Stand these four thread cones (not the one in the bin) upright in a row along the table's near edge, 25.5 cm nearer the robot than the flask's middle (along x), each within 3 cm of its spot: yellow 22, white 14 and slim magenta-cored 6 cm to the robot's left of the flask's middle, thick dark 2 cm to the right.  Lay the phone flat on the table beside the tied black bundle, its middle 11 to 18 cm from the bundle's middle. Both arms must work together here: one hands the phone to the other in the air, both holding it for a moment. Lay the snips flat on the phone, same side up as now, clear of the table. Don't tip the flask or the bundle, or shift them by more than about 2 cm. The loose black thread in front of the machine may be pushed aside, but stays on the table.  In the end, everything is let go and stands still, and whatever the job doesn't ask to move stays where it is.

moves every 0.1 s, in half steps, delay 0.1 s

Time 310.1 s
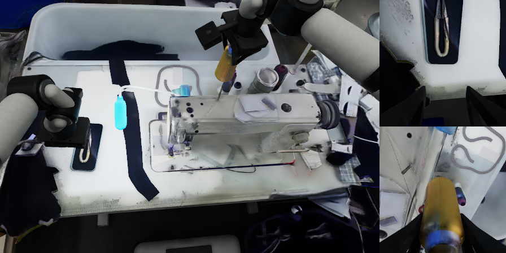C563 R544632360493600500461497592039e602577287 L450677319501600499600499496044e446588254

R497418399506496501490
R496458389502496498490
R498496383500498498490
R496538385498498498490
R493556391498498498490
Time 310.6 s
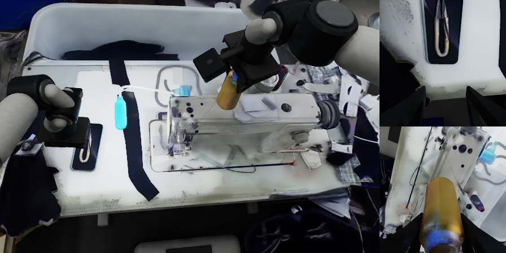C563 R541623332495600499457498590039e611563275 L450677319501600499600499496044e446588254

R492572405498498496490
R490582411498496496490
R488596427
R486608433500496500490
R485618446
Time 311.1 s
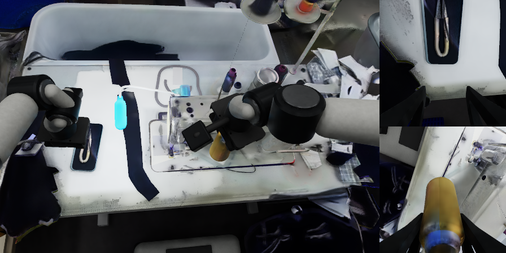C563 R539644310498600497455501589039e614567275 L450677319501600499600499496044e446588254

R486622459504496498490
R488620473506498499490
R488616479506498499490
R491592491
R495574492
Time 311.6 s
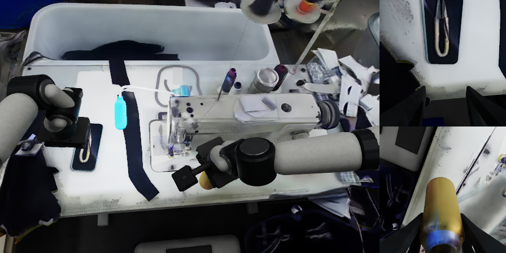C563 R537674301500600499453501588039e609584284 L450677319501600499600499496044e446588254

R498562500
R499558506
R498542502
R498528502
R496518504
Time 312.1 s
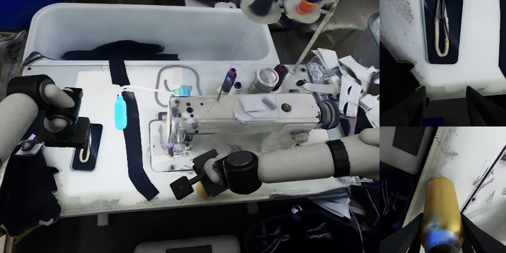C563 R537688300500600499454501589039e607594286 L450677319501600499600499496044e446588254

R499518506
R500512502
R500504504
R499500506
R497498506
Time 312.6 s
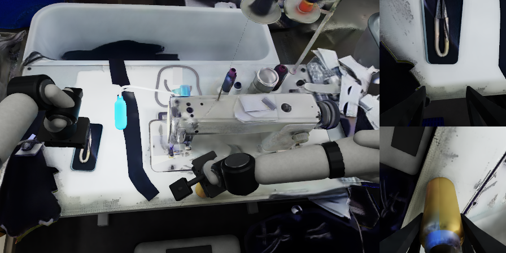C563 R537691300500600499453501589039e606596287 L450677319501600499600499496044e446588254

R499498506
R499500506
R497500506
R497498506
R499498506
R499498506
R498500504
R498500504
R499498506
R499498506502498502520
R497498506502498502520
R499500506502500500519
R504500498
hold
R500500496
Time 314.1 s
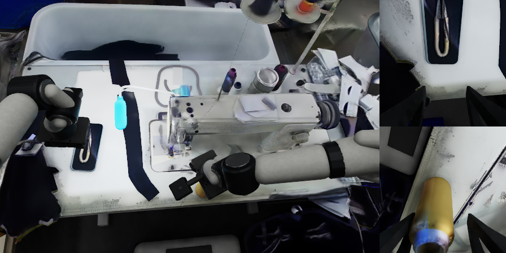C563 R536691301499600501452499588058e606595286 L450677319501600499600499496044e446588254

hold
R500466498
R500434498
R511398515502500498500
R525382534507502495500
R534372545507504491496
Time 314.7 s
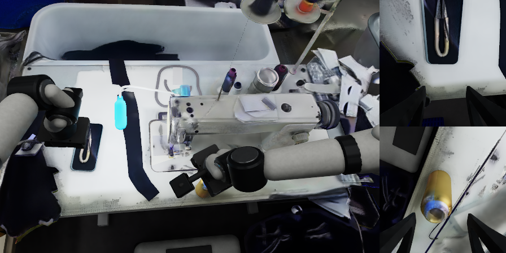C563 R537678301501600501452500588058e608586284 L450677319501600499600499496044e446588254

R534370547507502491500
R537380563507502491494
R539392578507504491500
R539418606507506491495
R537436624509506491500
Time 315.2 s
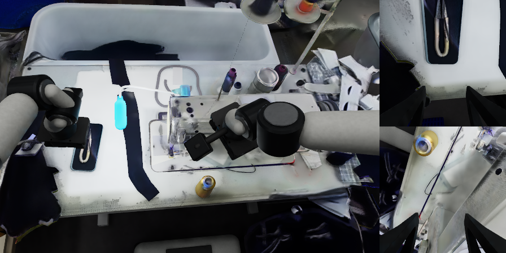C563 R545649316509599505453500588051e610567276 L450677319501600499600499496044e446588254

R531466631507506489495
R519486628505502488500
R511508627505502490500
R511528623505502490500
R510556613503502490500
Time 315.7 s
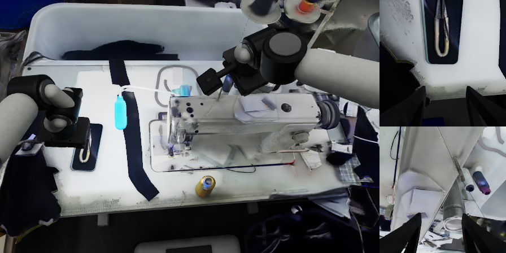C563 R553642350518598512458497591045e602569281 L450677319501600499600499496044e446588254

R507574605503502490500
R509602581503502488500
R513620561503502488500
R509622535503498492500
R507616517503498492500
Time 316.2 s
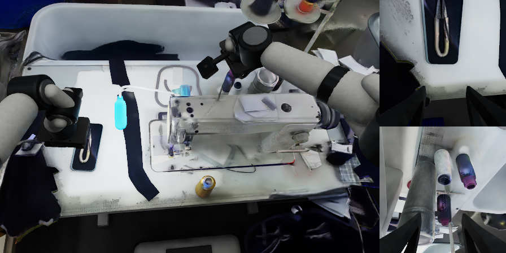C563 R558663374529594515461497592045e588585291 L450677319501600499600499496044e446588254

R504584502503498494500
R500560496502498496500
R500528498
R500510500
R504502502
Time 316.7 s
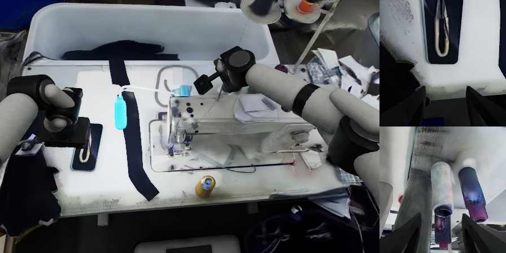C563 R559679374532593517459497591045e583596293 L450677319501600499600499496044e446588254

hold
hold
hold
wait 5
R508518503
R514532505
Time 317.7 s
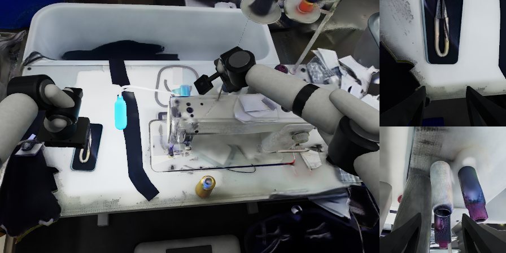C563 R559680375532593518459497591045e583596293 L450677319501600499600499496044e446588254

R512534503
R502526502
R496520504
R498516504
R498514500
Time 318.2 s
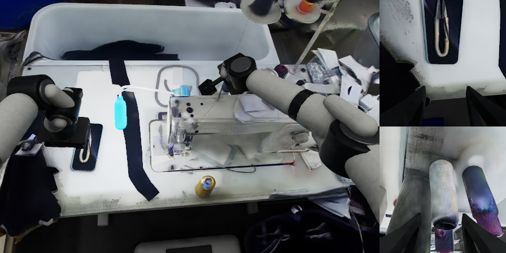C563 R563687376533593518460497592045e581600293 L450677319501600499600499496044e446588254

R498510500
R496508502
R496508502
R496510502
R496508502
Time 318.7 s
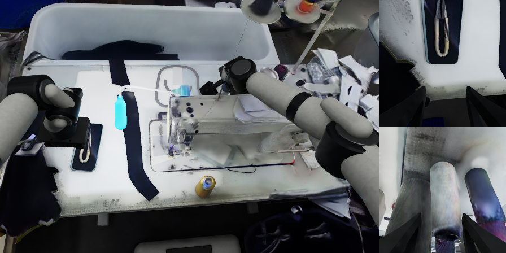C563 R565689376534593517460497592045e581602293 L450677319501600499600499496044e446588254

R496508502
R496504502500500500460
R494502501500500500460
R492500499500500502469
R492500499500500502470
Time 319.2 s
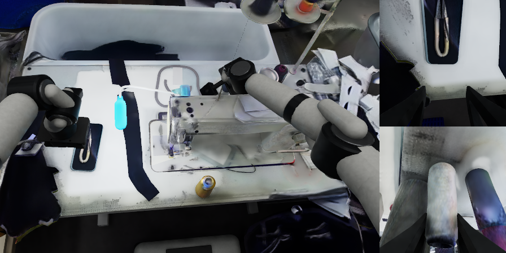C563 R565691377534592518460497592031e580603293 L450677319501600499600499496044e446588254

R494500499500500502470
R494500499
R494500499
R496500500
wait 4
R498472500
R498444498
R498408500
R504388504
R502372498
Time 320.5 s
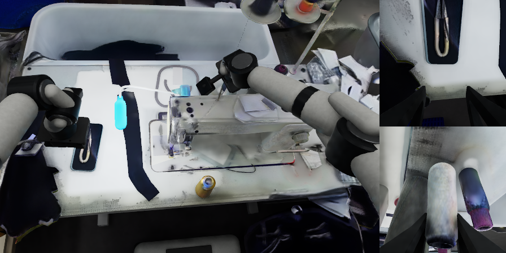C563 R561680375531593518459497591031e584596293 L450677319501600499600499496044e446588254

R497362492500504496490
R500358482
R504358474
R508368457500502498490
R511372443
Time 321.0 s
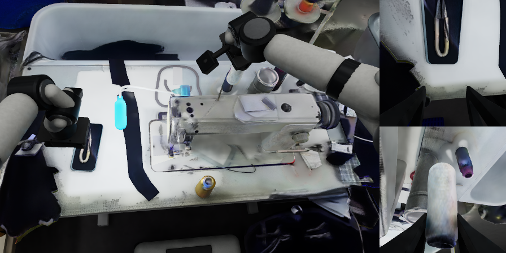C563 R556648370531593517459497591031e590577288 L450677319501600499600499496044e446588254

R511388423498502498490
R512400407
R514430389496502496490
R515450379e531424424
R515490375496502496490e524438430
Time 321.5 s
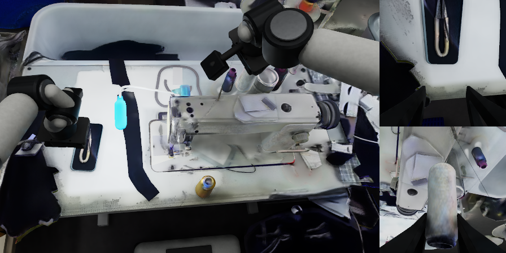C563 R555625346531594515458500591031e600558276 L450677319501600499600499496044e446588254

R511512378498500498490
R508546390
R513572399498500498490
R511594415500498498490
R506608426
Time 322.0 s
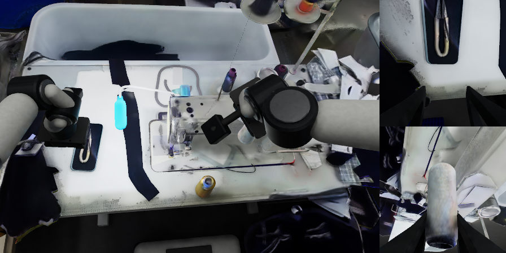C563 R556636317532594514456501590031e605552267 L450677319501600499600499496044e446588254

R507624444500500500490
R500630454502496500490
R499630466
R498628476504496500490
R499606486
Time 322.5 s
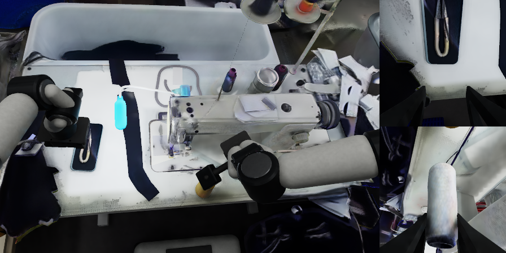C563 R556666305531593517455498589031e603568279 L450677319501600499600499496044e446588254

R503588488502500498490
R500568498
R500562504
R504548502
R506534503
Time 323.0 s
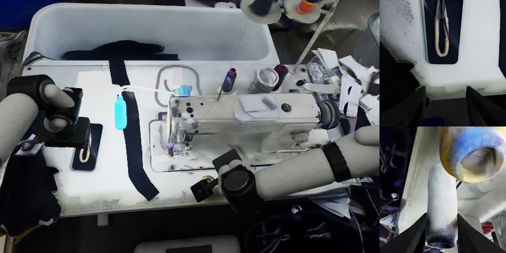C563 R556686303531593518455497589031e600586287 L450677319501600499600499496044e446588254

R504524504
R503520506
R506514505
R506506505
R505500507
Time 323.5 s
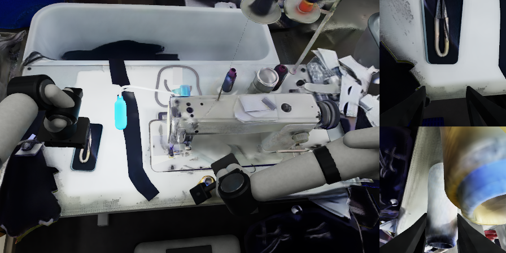C563 R556690303531593518455498589031e600591288 L450677319501600499600499496044e446588254

R505500507
R505500507
R505500507
R504500504
hold
hold
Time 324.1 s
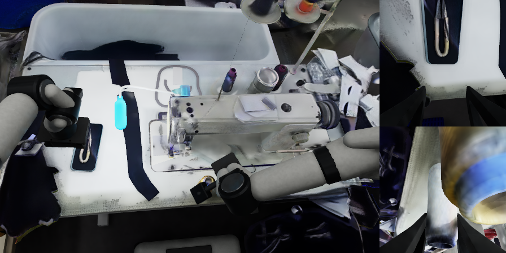C563 R556691303531593519455497589030e600591288 L450677319501600499600499496044e446588254

hold
R502500500500500500520
R502500500500500500520
R500500500500500500518
hold
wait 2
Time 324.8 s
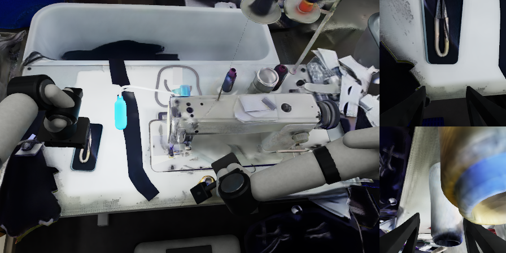C563 R556691304531593519455497589049e600589287 L450677319501600499600499496044e446588254

hold
R496470498
R491440493
R486406503499500508500
R482390521499502516500
R491378537496502520500
R497378540496502522500
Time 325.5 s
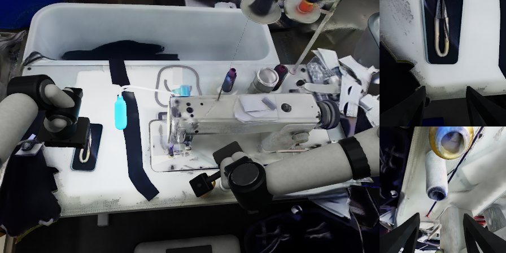C563 R553672306525595519454494589049e604577283 L450677319501600499600499496044e446588254

R503382556496500520500
R504392569492496517500
R510416591493494511500
R514436610495492510500
R514466620494488503500
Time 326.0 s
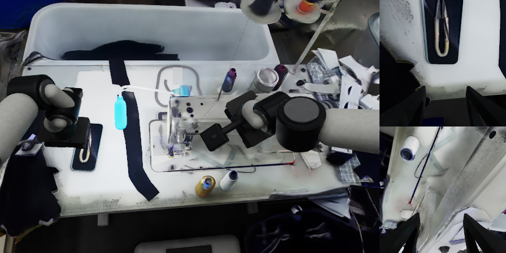C563 R552646323509598515450492586049e614563271 L450677319501600499600499496044e446588254

R511484621494488501500
R505510621496488498500
R498524614496486496500
R492540612499486492500
R488548609501486490500
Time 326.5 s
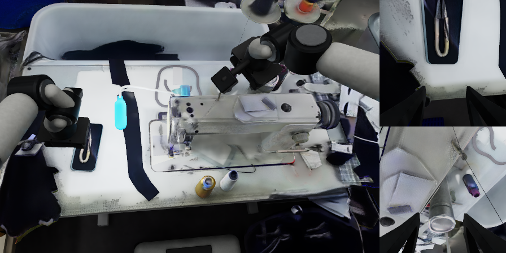C563 R557644356510598515442494581049e607571280 L450677319501600499600499496044e446588254

R483568601503486486500
R482582595507486485500
R481602575512486481500
R481612561516486481500
R483610535516484481500
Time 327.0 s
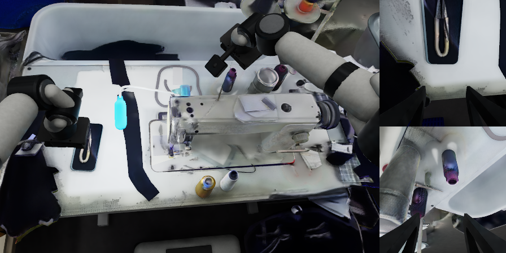C563 R558661382524594525434497575049e588587292 L450677319501600499600499496044e446588254

R486604517514486483500
R495576506511488485500
R500558500509492489500e494538499
R498526500506496497500e506522501
R492508499
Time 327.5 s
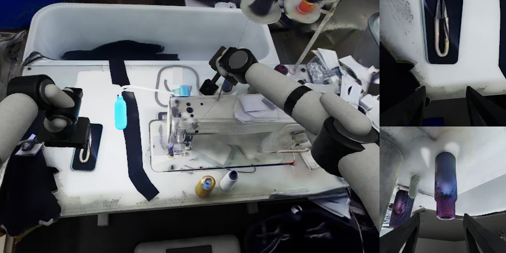C563 R558681386535586538427500568049e578599293 L450677319501600499600499496044e446588254

hold
hold
hold
hold
hold
hold
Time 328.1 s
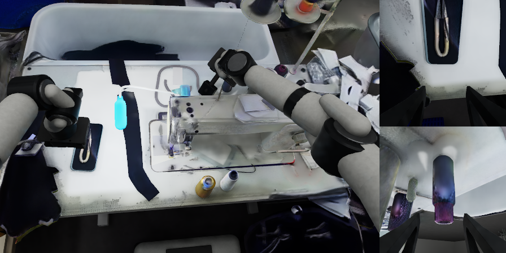C563 R558682386534586538427498568049e578601293 L450677319501600499600499496044e446588254

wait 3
R505518508
R511532515
R509536509
R496538500
R492530501
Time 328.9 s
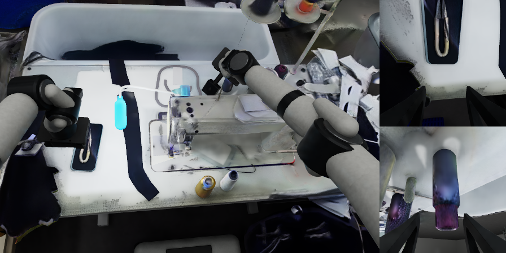C563 R561685390534586539428497569049e574603294 L450677319501600499600499496044e446588254

R496530500
R504528496
R506522497
R508518497
R506518497
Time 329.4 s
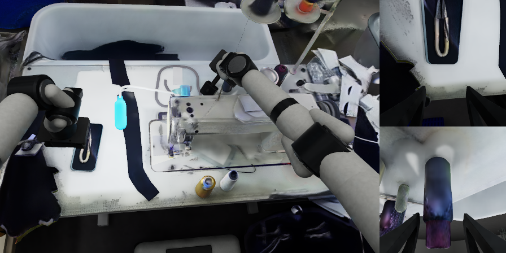C563 R560689391532586540427496568049e574609294 L450677319501600499600499496044e446588254

R506518497
R504518496
R502518496
R497514494
R495510492496498498460
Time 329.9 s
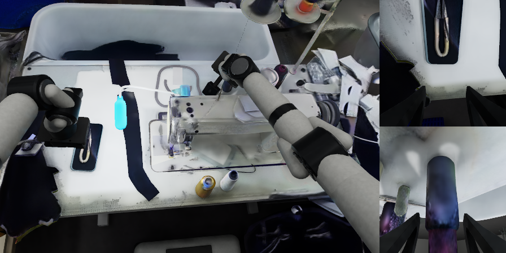C563 R563692392533586539427497569049e575614294 L450677319501600499600499496044e446588254

R495506493496498498460
R497504494498498498465
R497506494498500498471
R499506494498500500471
R502504496498500500471
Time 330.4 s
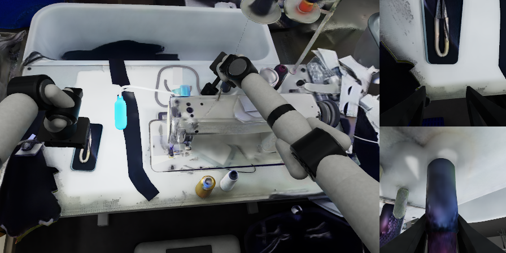C563 R561692392533586539426497568030e575614294 L450677319501600499600499496044e446588254

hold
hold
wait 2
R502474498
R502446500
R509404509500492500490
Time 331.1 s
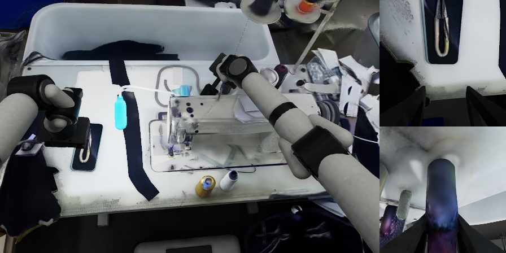C563 R560692389533587537426500567030e576610294 L450677319501600499600499496044e446588254

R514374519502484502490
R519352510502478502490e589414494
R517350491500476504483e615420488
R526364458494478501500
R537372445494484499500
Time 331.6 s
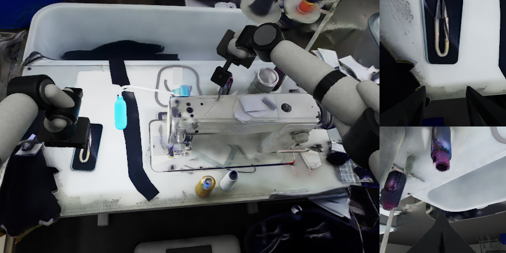C563 R560662387523589539415499553000e588591293 L450677319501600499600499496044e446588254

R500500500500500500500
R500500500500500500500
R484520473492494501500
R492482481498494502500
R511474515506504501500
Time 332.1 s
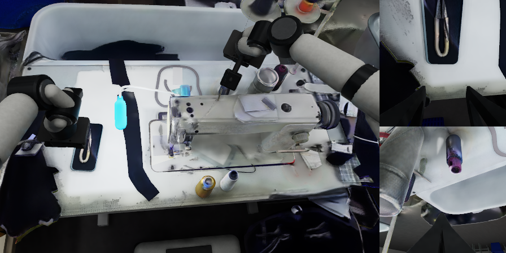C563 R561656380521591536412502547000e596584290 L450677319501600499600499496044e446588254

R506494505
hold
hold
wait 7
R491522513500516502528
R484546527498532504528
